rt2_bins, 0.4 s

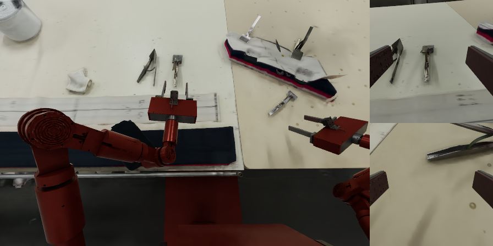R 433 -354 96, 53 42 -73, 52 -85 -11, 93. L 564 175 175, 95 -3 -31, -5 -100 -6, 80. Camera 234 136 716, 30 0 -95, 1 -100 0

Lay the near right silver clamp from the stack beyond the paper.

0 140 153 98 113 162 75 0 128 128 128 128 128 128 37
